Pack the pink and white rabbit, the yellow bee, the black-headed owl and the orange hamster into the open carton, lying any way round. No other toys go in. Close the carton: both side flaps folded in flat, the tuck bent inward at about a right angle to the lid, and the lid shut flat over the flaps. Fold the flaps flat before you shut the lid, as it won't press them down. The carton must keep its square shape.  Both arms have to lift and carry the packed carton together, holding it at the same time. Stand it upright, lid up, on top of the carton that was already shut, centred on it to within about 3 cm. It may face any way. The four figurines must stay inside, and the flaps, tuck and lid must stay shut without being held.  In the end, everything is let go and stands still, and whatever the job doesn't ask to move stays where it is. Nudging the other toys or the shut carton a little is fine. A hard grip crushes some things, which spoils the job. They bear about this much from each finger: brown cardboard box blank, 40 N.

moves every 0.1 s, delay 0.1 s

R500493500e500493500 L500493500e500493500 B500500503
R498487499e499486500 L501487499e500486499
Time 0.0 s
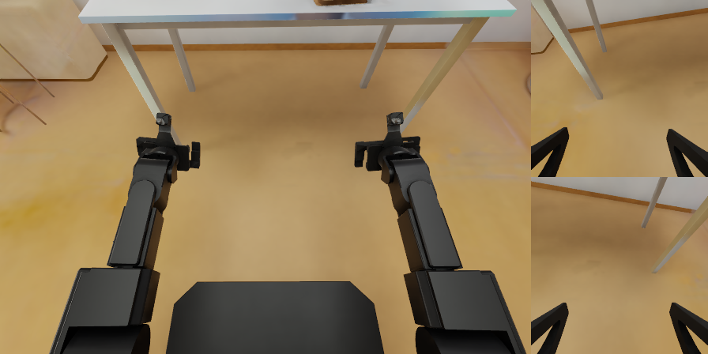C559 R575626351509552585599484499099e581604233 L439628352492553585599515500099e432605234

R498480499e499480500 L501480499e500480499
R499474500e499474500 L501474499e500474499
R499469500e499470500 L501470499e500470499
R498466500e499466500 L501467499e500466499
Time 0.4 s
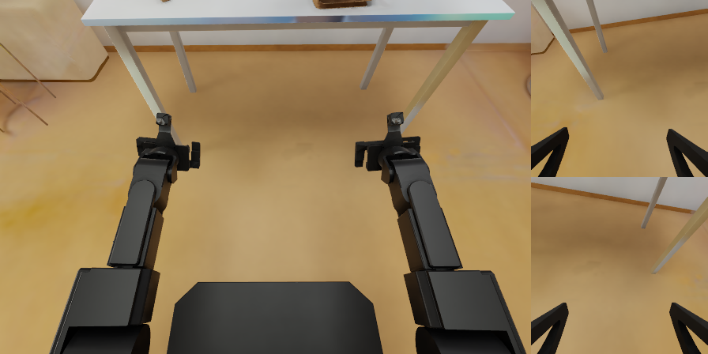C560 R576622348509552585599484500099e582600230 L439623349492553584599515500099e432600231

R498462500e499462500 L501463500e500462500
R499459501e499458500 L501459501e500458499
R500459501e498454499 L500458501e500454499
R499459501e497451499 L499459500e501450498
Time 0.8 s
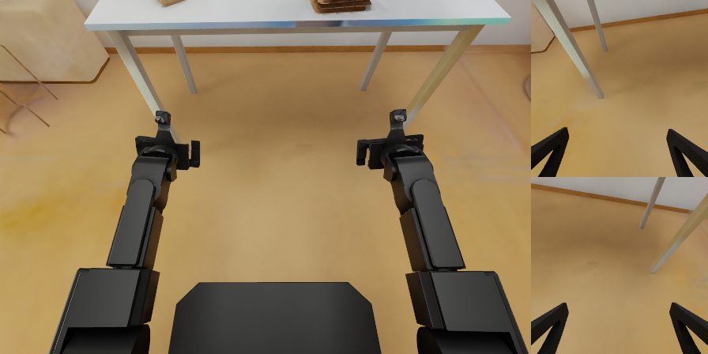C560 R579621352510553584599484499099e585601234 L442623353492554583599515500099e435602236

R498459501e496447499 L499458500e502447498
R498458502e495443499 L500458501e503443498
R497458502e494440499 L500458501e504439498
R497457502e492436499 L500457502e505435498
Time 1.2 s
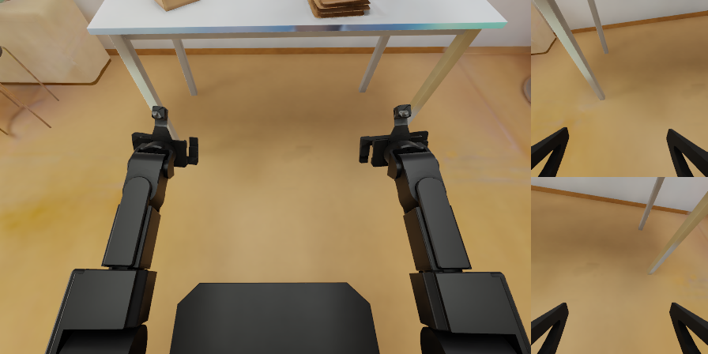C561 R579621349510553584599484499099e586605232 L441623349491555583599515501099e434605232

R497463503e491440499 L500463502e506439498
R497470504e490443499 L500470503e507442498
R497469503e489439499 L500469501e508439497
R497473502e489442499 L500472501e508442497
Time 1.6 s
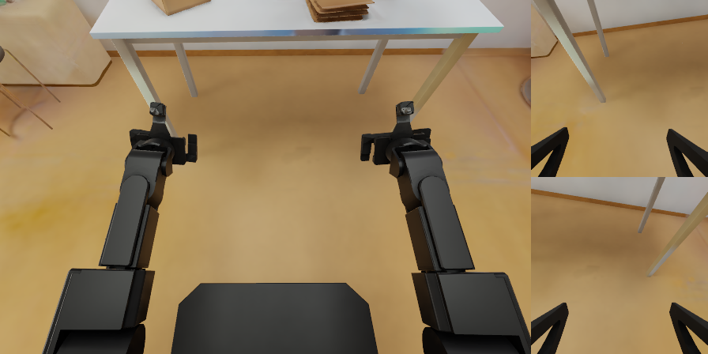C561 R579620347511553584599484497099e585605230 L441622350492554584599515499099e431606234

R497468503e489438499 L500468501e508438497
R497471502e489441499 L499472501e508440497
R497467503e489437499 L500468501e508437497
R497470503e489440499 L499471501e508439497
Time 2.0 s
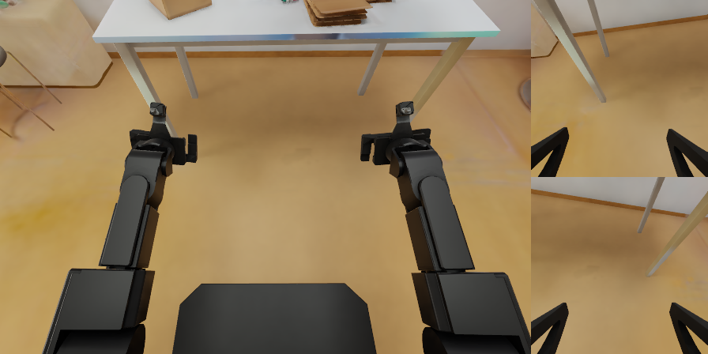C561 R576620349510553584599484499099e584606232 L439622350491554584599515500099e430606233

R497473503e489443499 L500473501e508442497
R497469503e489439499 L499470501e508439497
R497473502e489442499 L499472501e508441497
R497468503e489438499 L499468501e508437497
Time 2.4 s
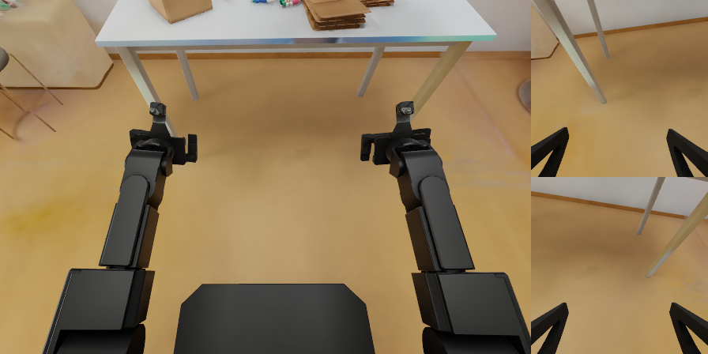C561 R574619348510553584599484499099e582604231 L437621348491554584599515501099e429605232

R497472502e489441499 L499472501e508440497
R497467503e489437499 L499467501e508436497
R497470503e489440499 L499471501e508440497
R497472503e489443499 L500473502e508443497
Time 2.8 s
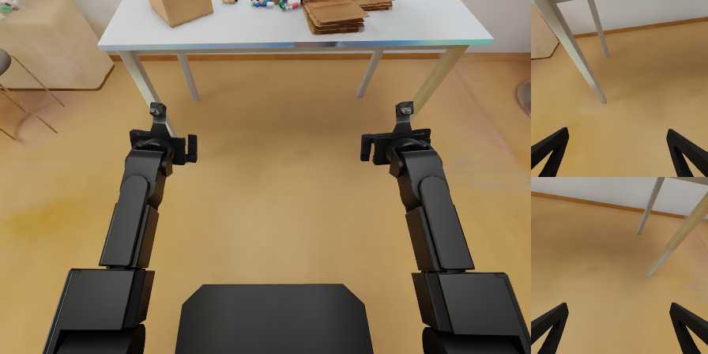C560 R577618350509553584599484500099e586604234 L439620350490554583599515502099e432604233

R497469503e489439499 L499470501e508439497
R498472503e489442499 L499472500e508441497
R497468503e489438499 L499468501e508438497
R498471502e489441499 L499472501e508440497
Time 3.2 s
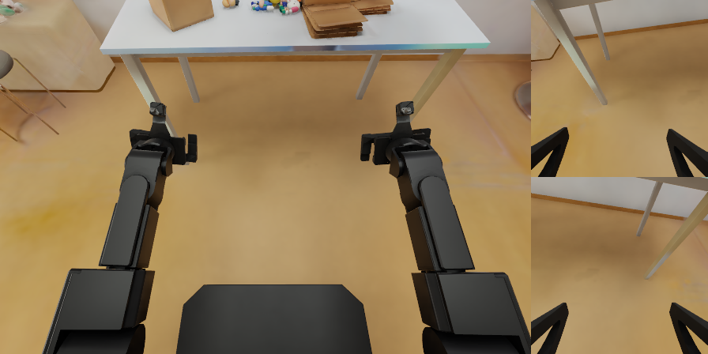C560 R575618350510553584599484499099e583604233 L438620351491554584599515501099e430604234

R497467503e489437499 L499468501e508436497
R498470503e489440499 L499471501e508440497
R497473503e489443499 L500474501e508443497
R497469503e489439499 L499470501e508438497
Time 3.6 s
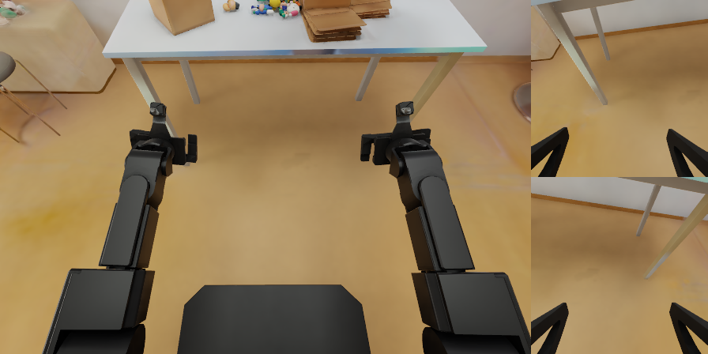C560 R577622348510553584599484499099e584607232 L439623350491554584599515500099e431607233

R498473502e489442499 L499472500e508441497
R497468503e489438499 L499468501e508437497
R498471503e489441499 L499472501e508440497
R497467503e489437499 L499468501e508437497
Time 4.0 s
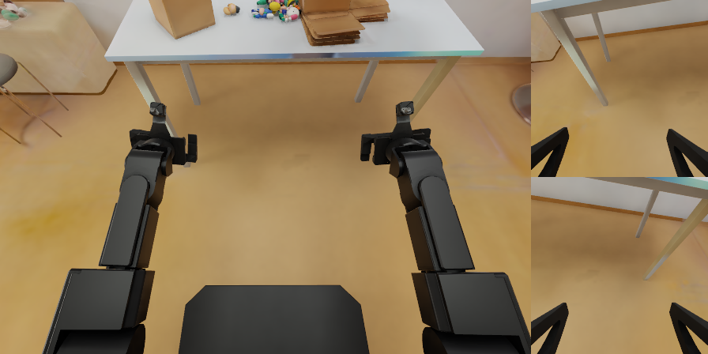C560 R574620349510553584599484499099e582606232 L437622350491554584599515501099e428606233

R498470503e489440499 L499471501e508439497
R497473503e489443499 L499474501e508442497
R497469503e489439499 L499470501e508439497
R498473502e489442499 L499472500e508441497
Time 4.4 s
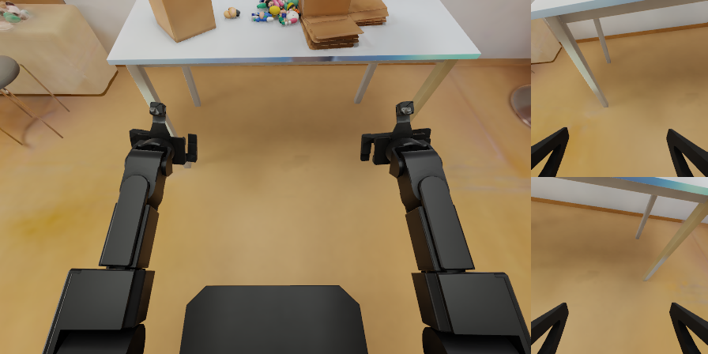C559 R576619349511553584599484497099e582604232 L439620352493554584599515499099e429605235

R497468503e489438499 L499468501e508438497
R498471502e489441499 L499472501e508441497
R497467503e489437499 L499468501e508436497
R498470503e489440499 L499471501e508439497
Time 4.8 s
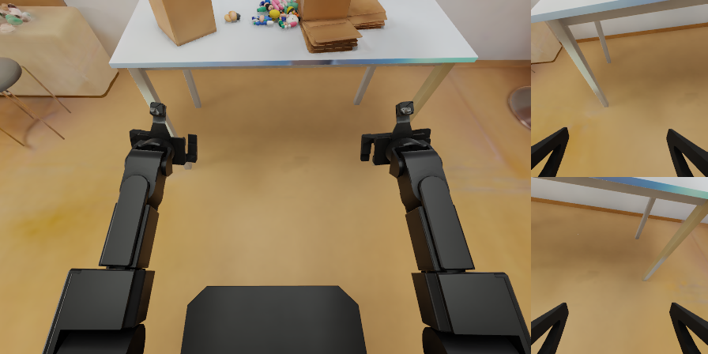C560 R575621350510553584599484499099e583606233 L438622351491554584599515501099e429606234

R497473503e489443499 L499474501e508442497
R498469503e489439499 L499470501e508439497
R498473502e489442499 L499473500e508441497
R498468503e489438499 L499468501e508437497
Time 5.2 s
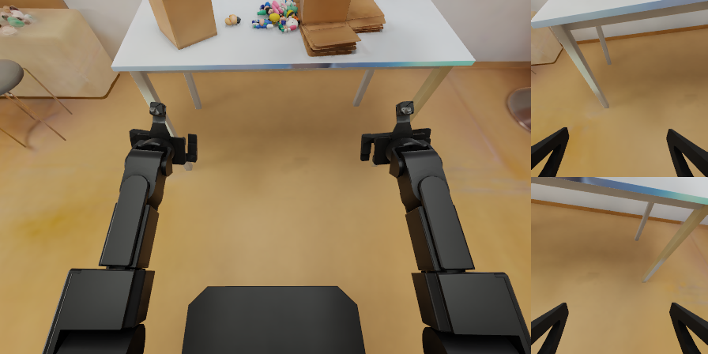C560 R579618349509553584599484499099e587603232 L441619350491554584599515501099e433604233

R498471502e489441499 L499472501e508440497
R498467503e489437499 L499468501e508436497
R498470503e489440499 L499471501e508439497
R497473503e489443499 L499474501e508443497
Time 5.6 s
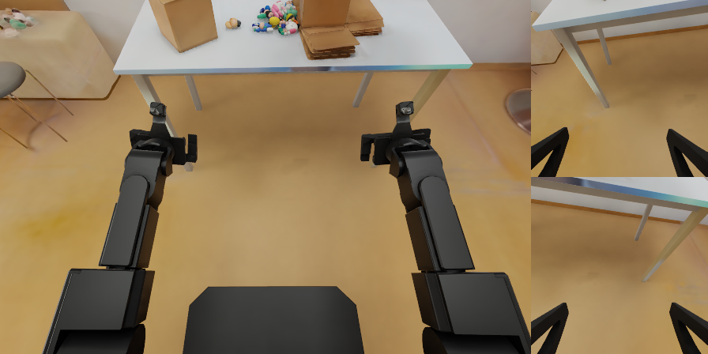C561 R577619344510553584599484499099e585604227 L440621344491554584599515501099e432605228

R498469503e489439499 L499470501e508438497
R498473502e489442499 L499472500e508441497
R498468503e489438499 L499468501e508438497
R498472502e489441499 L499472501e508441497
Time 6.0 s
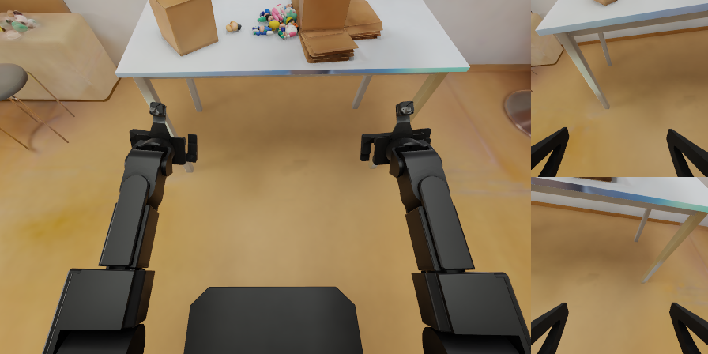C560 R576619347510553584599484499099e584604230 L439621348491554584599515501099e431605231

R498467503e489437499 L499468501e508437497
R498470503e489440499 L499471501e508440497
R497473503e489443499 L499474501e508443497
R498469503e489439499 L499470501e508439497
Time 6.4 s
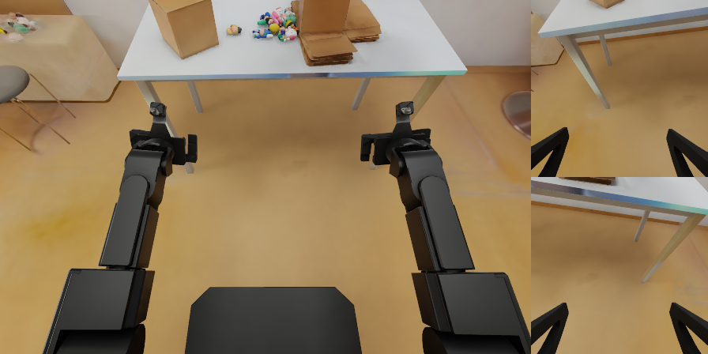C560 R578622349511553584599484498099e585608232 L441624351492554584599515500099e431608235

R498473502e489442499 L499473500e508441497
R498468503e489438499 L499468501e508438497
R498471502e489441499 L499472501e508440497
R498467503e489437499 L499468501e508437497
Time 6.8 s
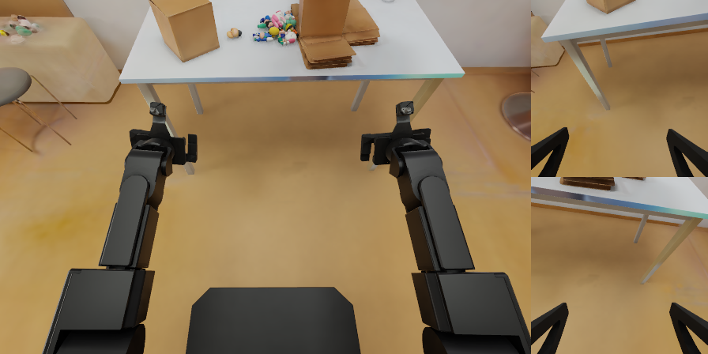C561 R580621346510553584599484499099e588606229 L443623346491554584599515501099e435607229

R498470503e490440499 L499471501e508440497
R497473503e489443499 L499474501e508443497
R497469503e489439499 L499470501e508439497
R497473502e489442499 L499473500e508441497
